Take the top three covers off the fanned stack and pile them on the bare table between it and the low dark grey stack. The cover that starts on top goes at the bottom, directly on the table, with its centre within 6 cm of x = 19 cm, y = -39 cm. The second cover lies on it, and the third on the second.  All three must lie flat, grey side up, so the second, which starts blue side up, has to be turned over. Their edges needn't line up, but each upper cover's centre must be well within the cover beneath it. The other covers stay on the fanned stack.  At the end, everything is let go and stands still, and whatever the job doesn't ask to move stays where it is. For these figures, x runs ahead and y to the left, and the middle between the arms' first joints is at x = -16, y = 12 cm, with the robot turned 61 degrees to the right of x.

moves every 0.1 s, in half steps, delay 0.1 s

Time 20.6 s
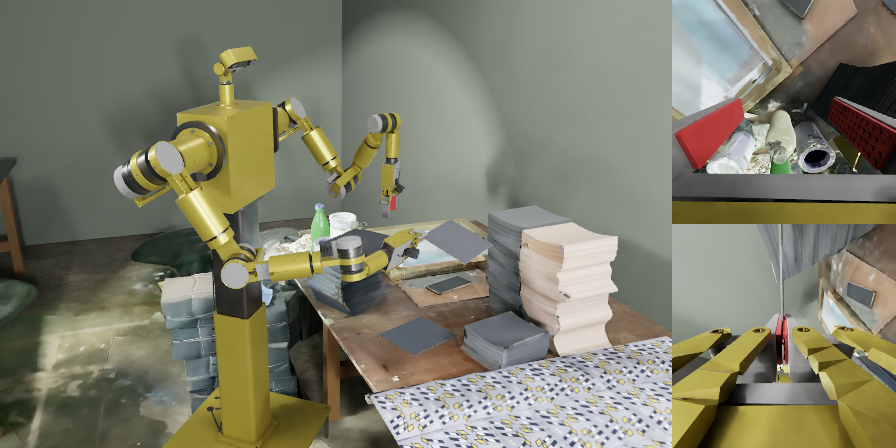C520 R568664669561502579474595517001e438663602 L552687779499600500463500407085e515657806

R441688506460502506500e438546505
R422702509455498505500e428550507
R410692511456496501500e424546508
R410662509461494499500e426540507
R420622509470492500500e441530506
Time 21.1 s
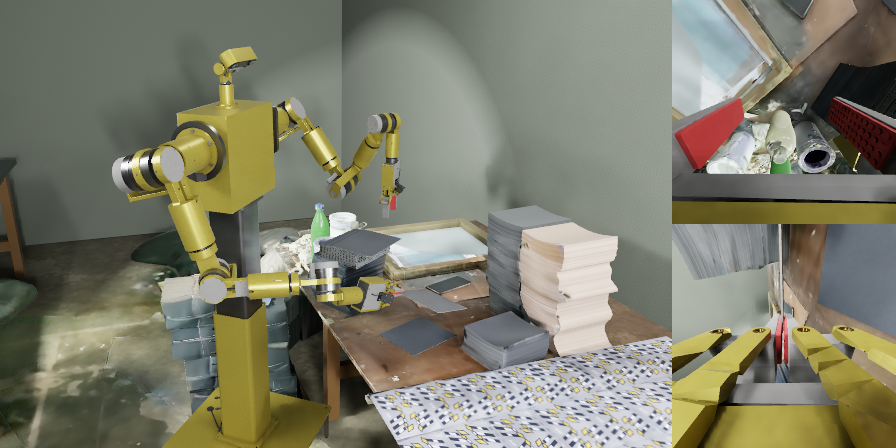C520 R549714671560534573471594480001e422674603 L552687779499600500463500407085e515657806

R451572507481496500500e462518505
R480526505494500500500e484506502
R494504502
hold
hold
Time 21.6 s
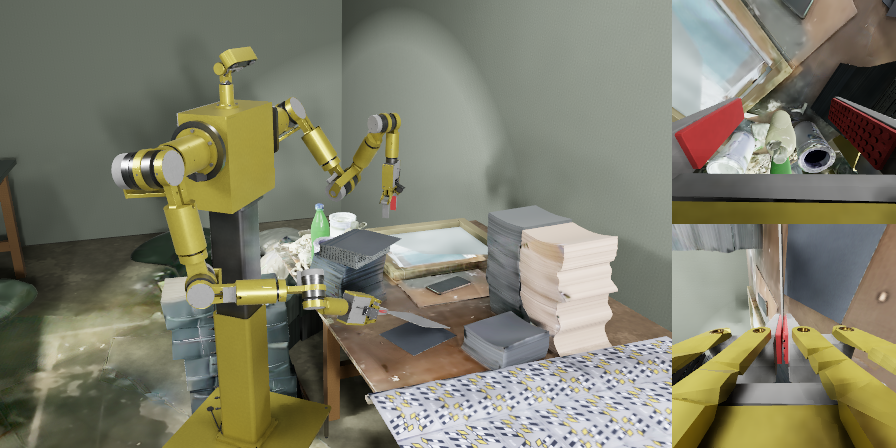C520 R540727672558542569473591467001e414678604 L552687779499600500463500407085e515657806

hold
R500512500
R500524500
R500514500
R501506502499500503514e510492473
R503506503497500503510e513490470
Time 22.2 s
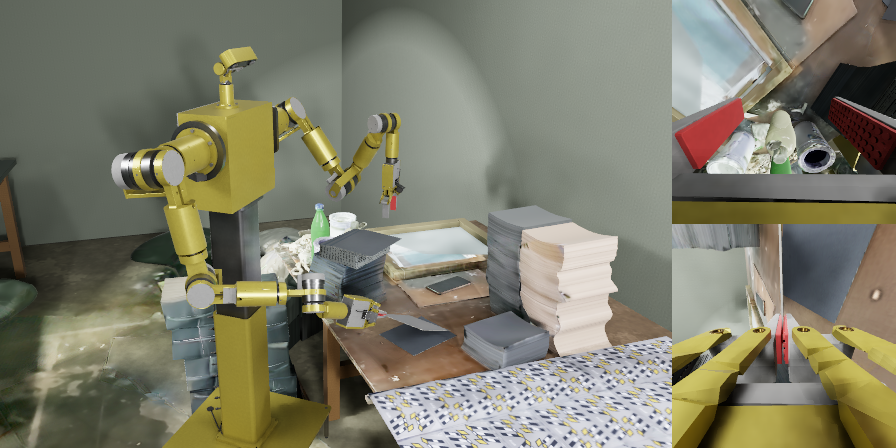C520 R540730672558542569473591468002e415677604 L552687779499600500463500407085e515657806

R501518496493498505521
R500524494493500505514
R501520496495500504510
R499522498495500504512e512492487
R501526496495500504511e514490485
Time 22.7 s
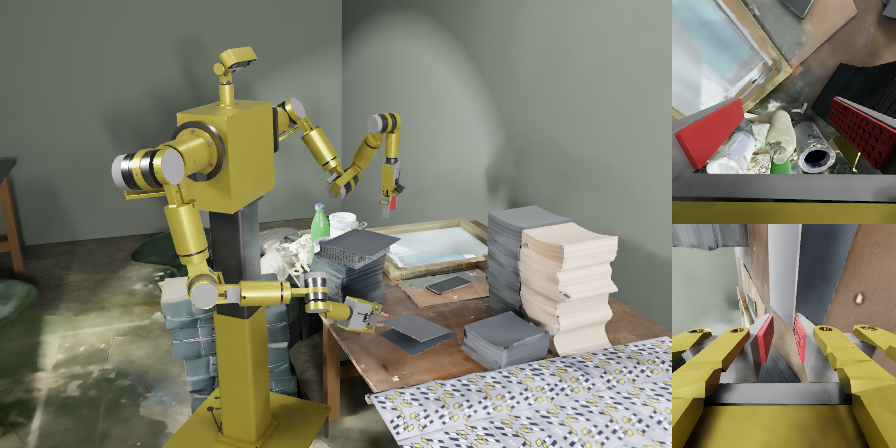C520 R540735672556548567469588463023e417676600 L552687779499600500463500407085e515657806

R496528495493498505508
R491516486
R484504480
R482504479
R482504479
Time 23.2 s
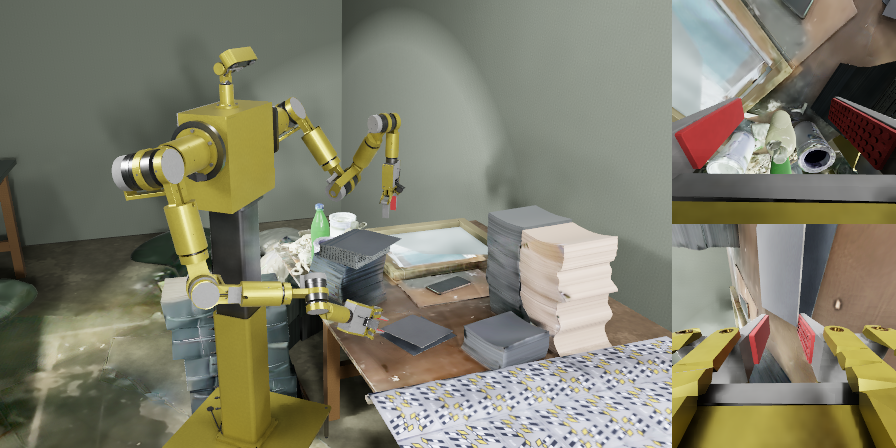C520 R539739668555551566468586460031e418675597 L552687779499600500463500407085e515657806

R482502479e484496467
R489502487e494494472
R483478476
R472450463
R484430491512506504500
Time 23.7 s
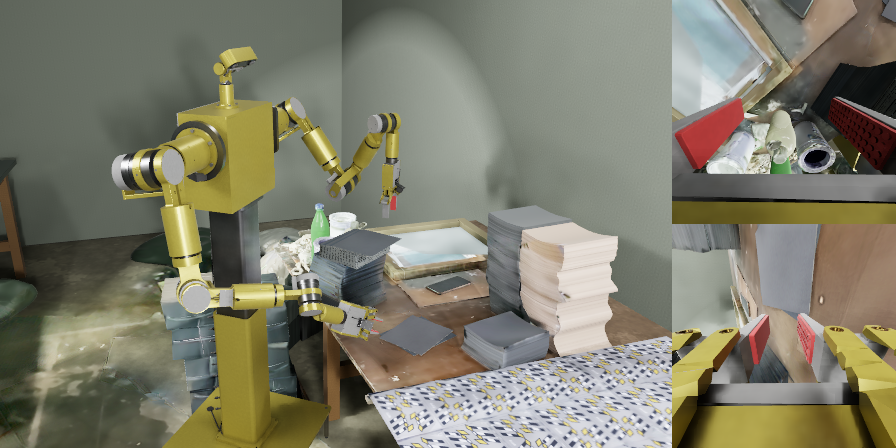C520 R534735663555551566468586460031e414674591 L552687779499600500463500407085e515657806

R502418523525510510500
R506416530527510511500
R506414530527510511500
R504452518541524538500
R501490504556540567500
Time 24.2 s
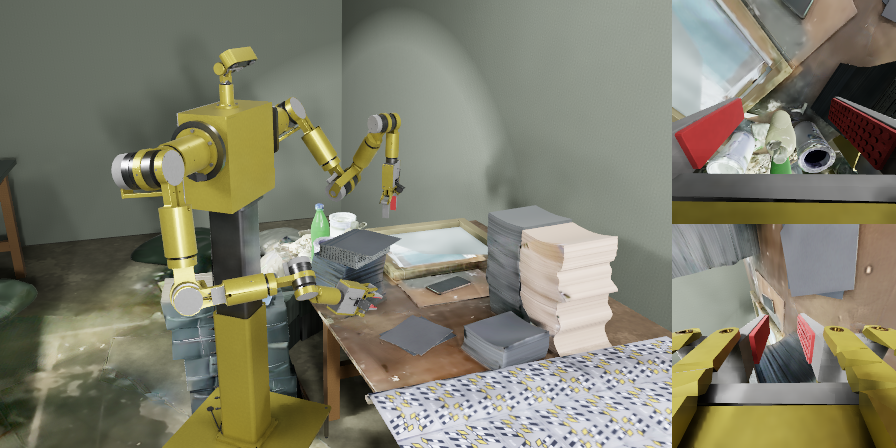C520 R534715666556543571452586486031e410675589 L552687779499600500463500407085e515657806

R500500500558544573500
R499500503558542573500
R501498502558542573500
R503498501558544573500
R501500502558544573500
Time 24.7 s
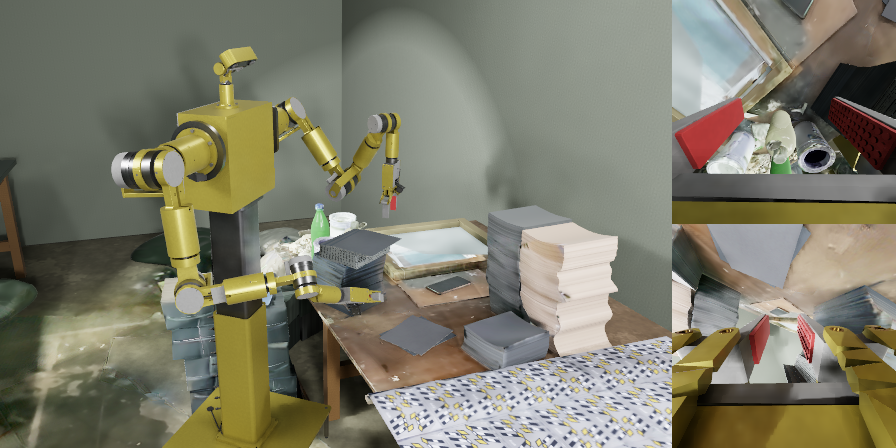C520 R534714666556542571417523551031e409678598 L552687779499600500463500407085e515657806

R501500502558542573500
R501498502558542573500
R501496502558544573500
R501496502558544573500
R503498501558542573500
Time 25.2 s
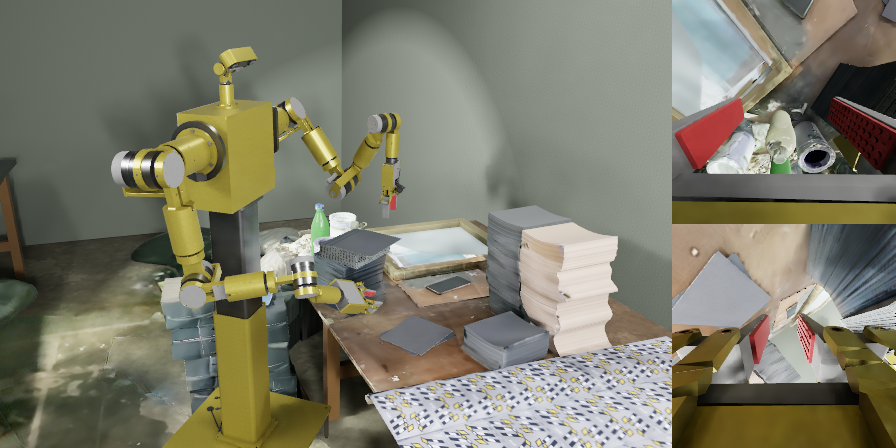C520 R534715666556542571461437567031e409680610 L552687779499600500463500407085e515657806

R503460514544526546500e503500509
R501422527529510517500e499500490
R496414529526506512500
R497414527527506511500
R496420525527506511500e499500492
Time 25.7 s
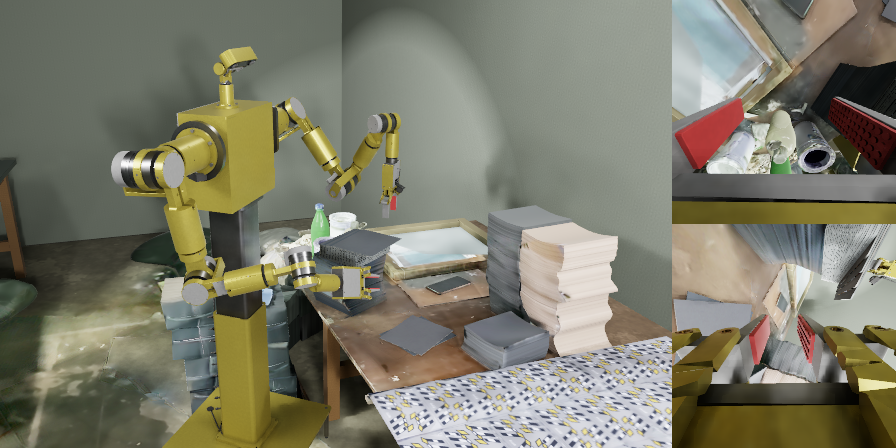C520 R534700671556534575499409542031e409680614 L552687779499600500463500407085e515657806

R495426521528506513500e498500482
R492450513526502514500
R494462508526502514500
R497474503515502507500
R498488501e494500470
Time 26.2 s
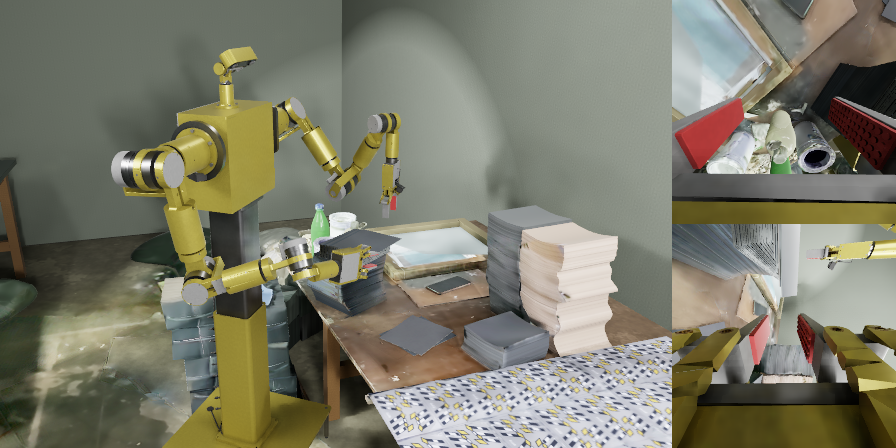C520 R532685675555522580512402519031e409680614 L552687779499600500463500407085e515657806

R499494503e496500470
hold
hold
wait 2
R501504510505500496500
R502508523510500492500
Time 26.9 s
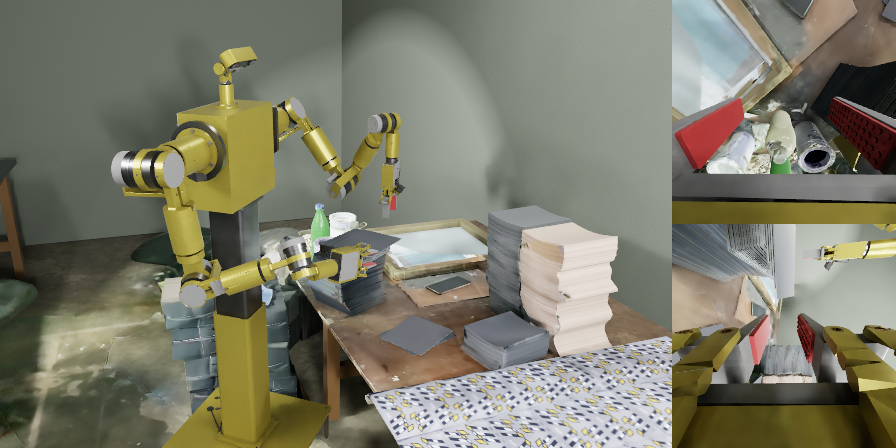C520 R532684676555520581511402517032e408680611 L552687779499600500463500407085e515657806

R501508527512500492500
R501508525513502493500e488504496
R500508523511502494500e490502489
R502510525507498495496
R505508526507498495500
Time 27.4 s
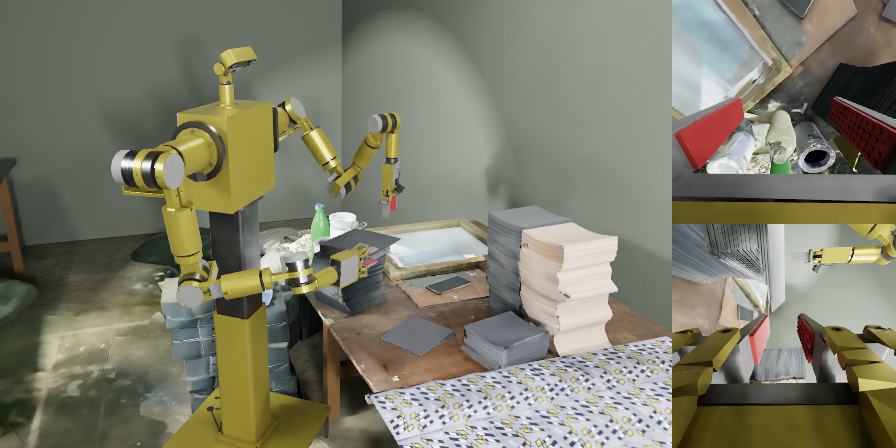C520 R532685683557508582505400506031e406681613 L552687779499600500463500407085e515657806

R509506524507500495500
R509504524507500495500e508498497
R507502519505500496500e505498485
R503502514502500499493
R507500513502500499493
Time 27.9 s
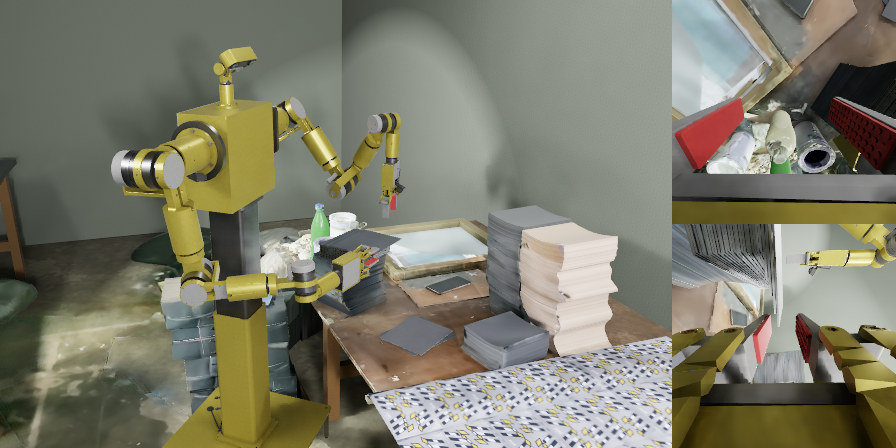C520 R534687689557501582501400500027e408681614 L552687779499600500463500407085e515657806

R505500507502500499475
R501500502500500500481e500500487
R500500500500500500492e499500485
hold
hold
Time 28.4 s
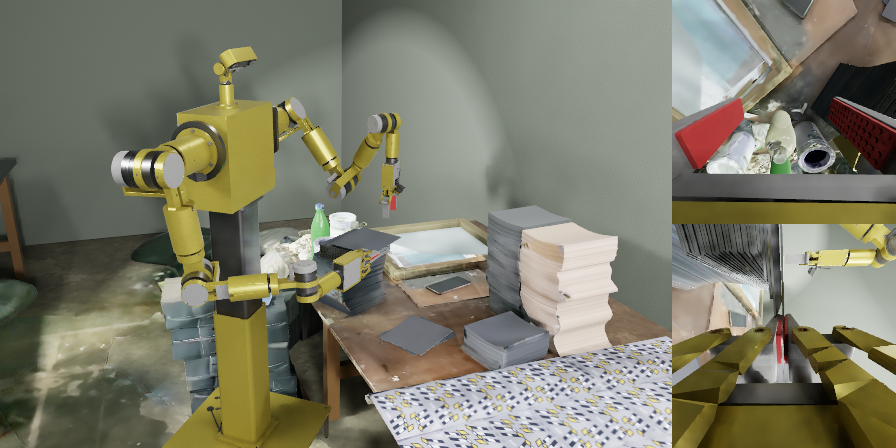C520 R535687690557500582501400499001e409681613 L552687779499600500463500407085e515657806

hold
R502492499
R504486499
R515478482500504500500
R528470466500506500500e511494466
R539462454499508498500e519488457
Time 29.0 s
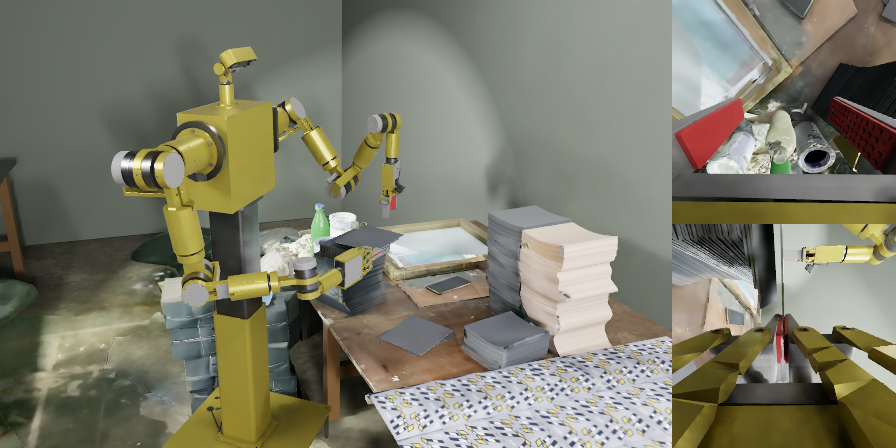C520 R537683688558500581501400500001e410680611 L552687779499600500463500407085e515657806

R546456443497510499500
R546454443500510500500
R547454443500510500500
R547454443500510500500
R547452443499510498500
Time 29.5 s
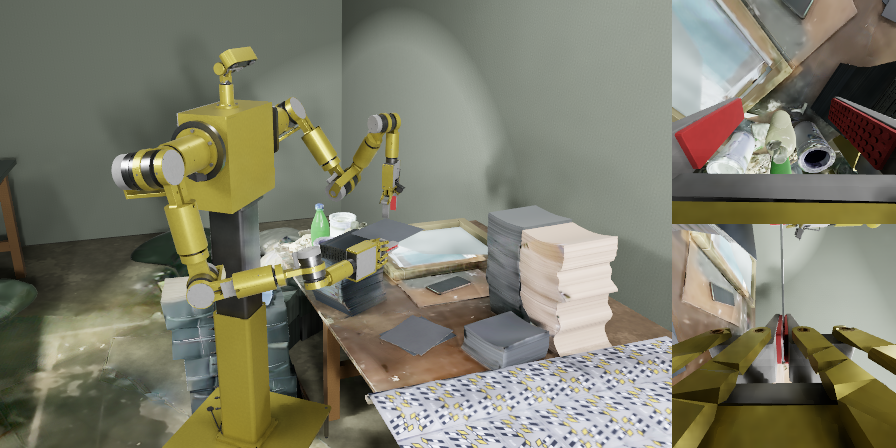C520 R549672674565500576501400500001e415677603 L552687779499600500463500407085e515657806

R539462454500508500500
R528472466500506500500
R514486485
R503496497
hold
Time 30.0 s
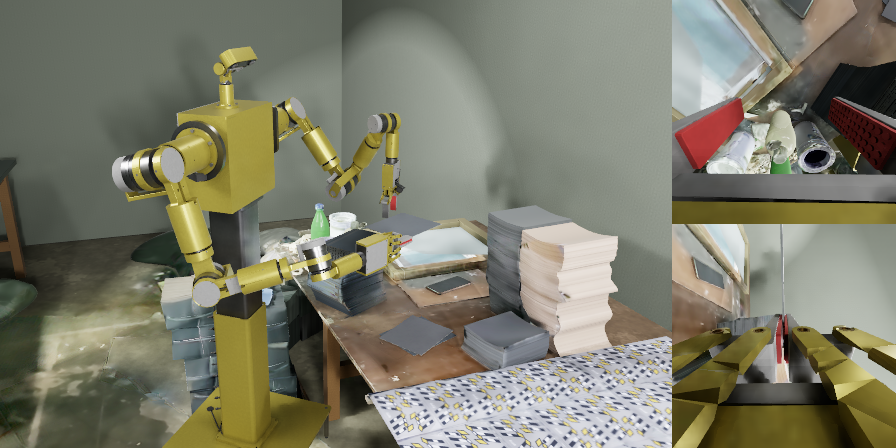C520 R557664664569500572500400500001e420674599 L552687779499600500463500407085e515657806

hold
R506510494498500501500e504498499
R521540476495506504500e507496502
R540578456492510507500e513496506
R547608443488512508500e521492512
R546632433486516514500e522490513
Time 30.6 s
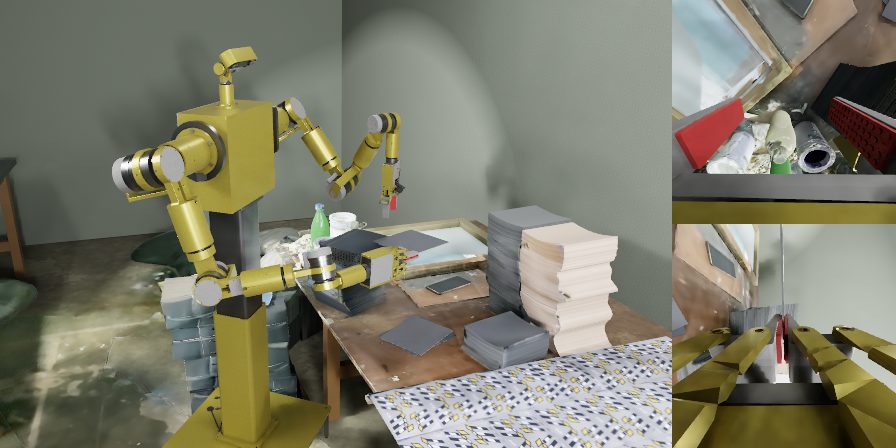C520 R563677657573507568504400506001e422673600 L552687779499600500463500407085e515657806

R535648437487514517500e524490515
R519654446487510517500e528488518
R505650460490508519500e525488517
R491636476492506518500e522488515
R482614492493504515500e518490515
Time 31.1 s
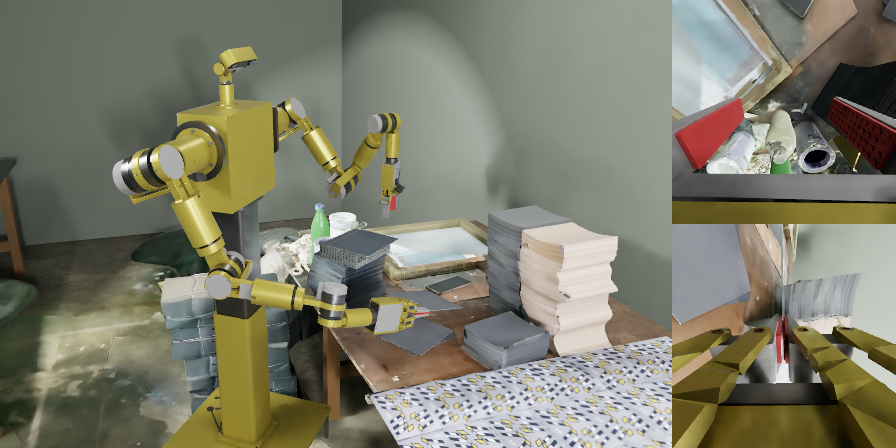C520 R569716642577526558520404517001e428670604 L552687779499600500463500407085e515657806

R481582500496502512500e515492512
R487546505498500507500e511494507
R496516501e507494502
hold
hold
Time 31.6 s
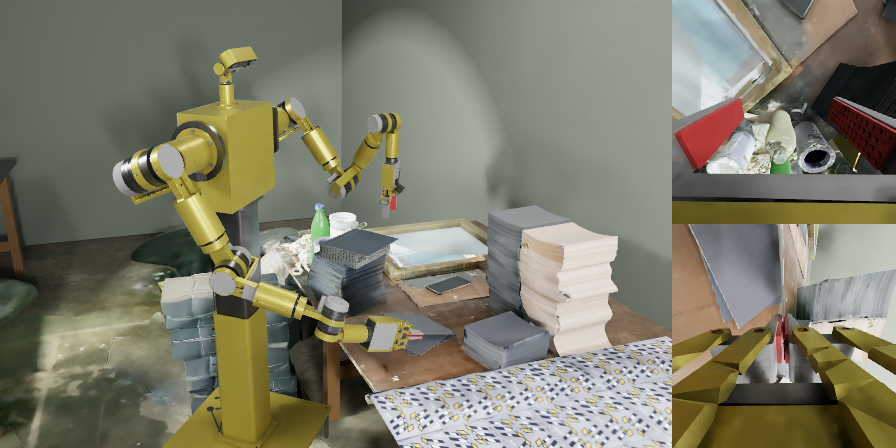C520 R565732642576534556527406519001e431669606 L552687779499600500463500407085e515657806

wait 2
R500512500
R500524500
R501516502501500502514
R505506502499500503510
R501512504491500512521
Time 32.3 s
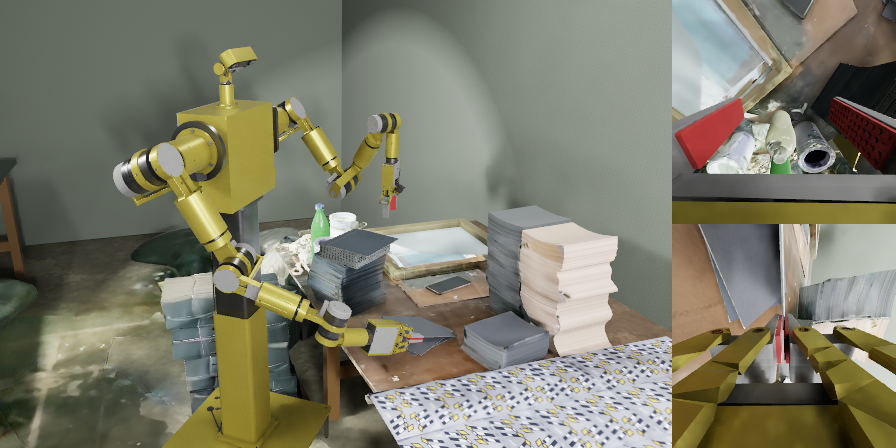C520 R566735642576534556528406520006e433667606 L552687779499600500463500407085e515657806

R499514504487500517514
R499514504483498517520e493504475
R496520508485498518512e504494471
R487514494491498510508
R481504488
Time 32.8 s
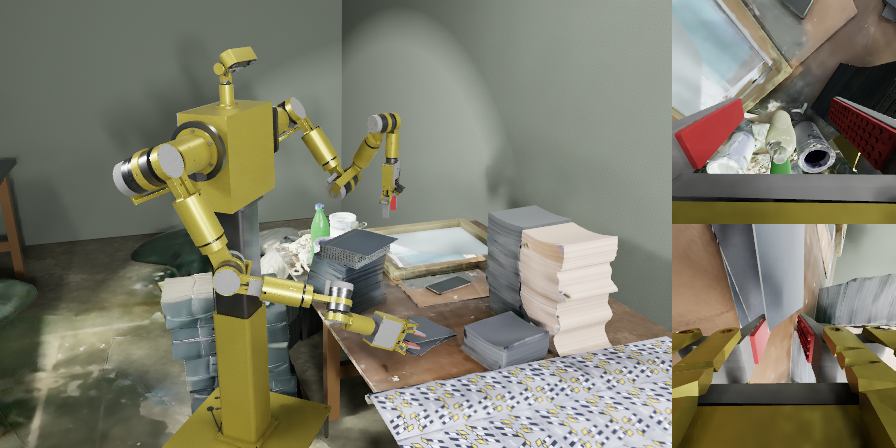C520 R565738644569551552541414530031e432668603 L552687779499600500463500407085e515657806

R477504483
R477504483
R477504483
R485504488
R479476482
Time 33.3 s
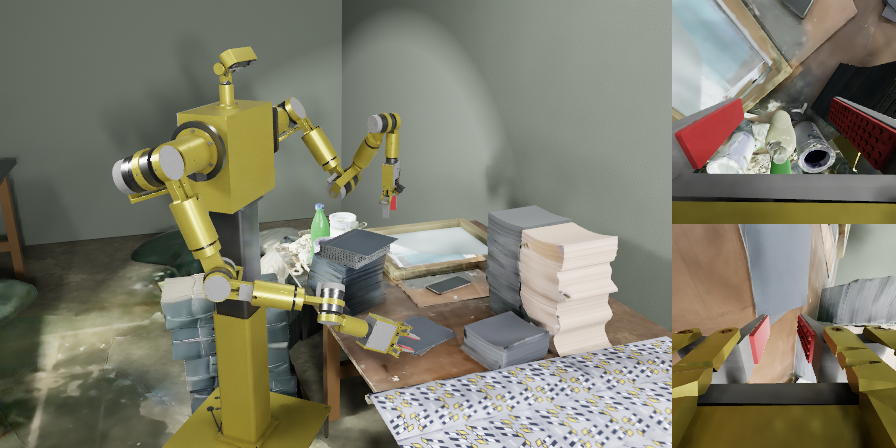C520 R561739639569551551541414531031e426671599 L552687779499600500463500407085e515657806

R465448474
R460432472
R462424471
R470434475
R476446479
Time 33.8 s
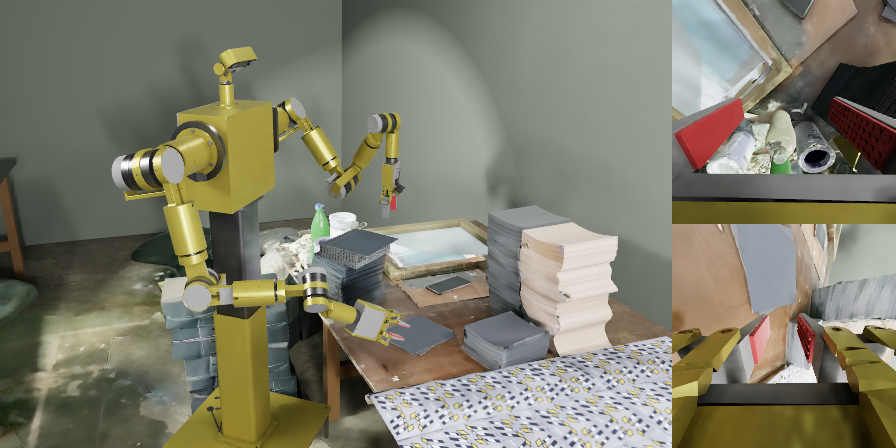C520 R552723633569551552541414530031e415674594 L552687779499600500463500407085e515657806

R482464485
R490476491
R494490496
hold
hold
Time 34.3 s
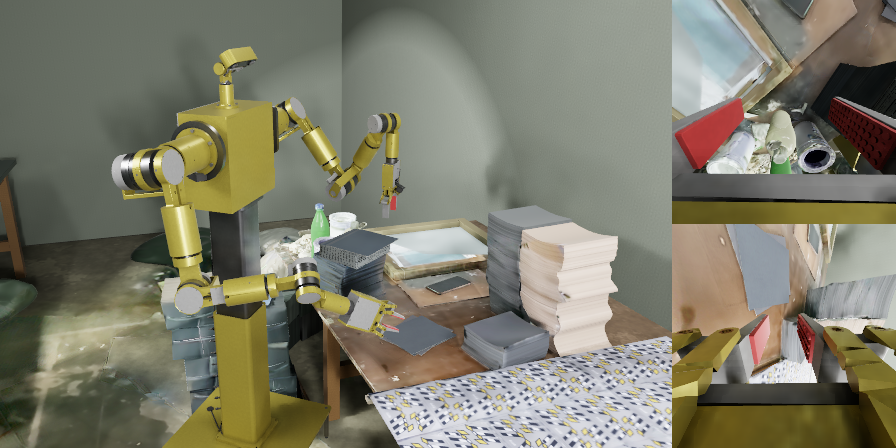C520 R548716631569551551541414531032e411675591 L552687779499600500463500407085e515657806

hold
hold
hold
hold
hold
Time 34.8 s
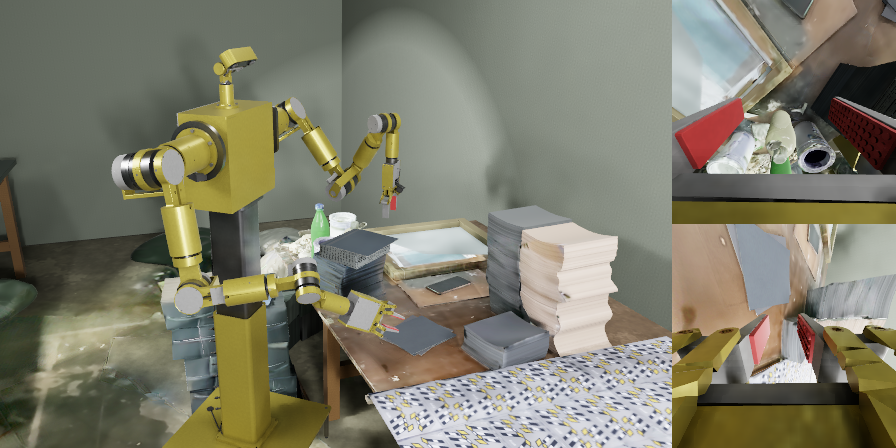C520 R548716631569551551541414530031e411675591 L552687779499600500463500407085e515657806

hold
hold
hold
hold
hold
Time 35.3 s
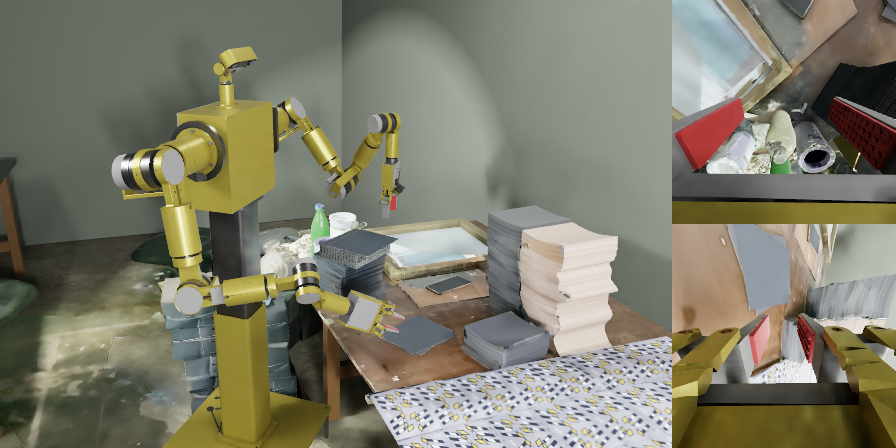C520 R548716630569551551541414530031e411675591 L552687779499600500463500407085e515657806

hold
hold
hold
hold
hold
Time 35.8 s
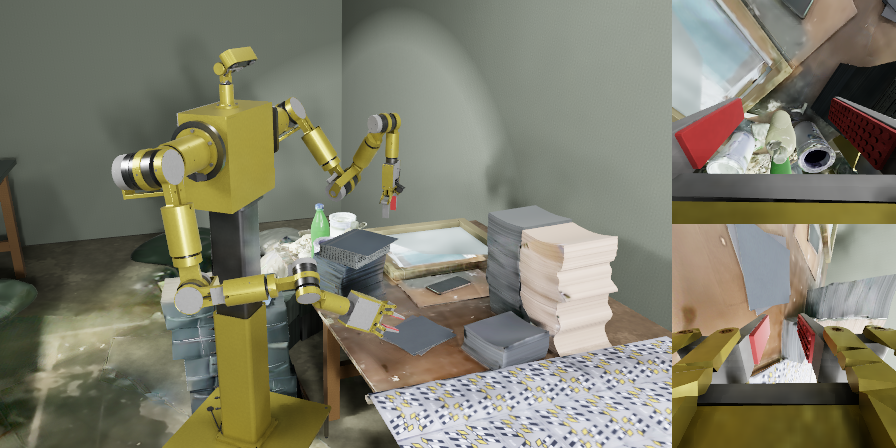C520 R548716630569551551541414530031e411675591 L552687779499600500463500407085e515657806

done
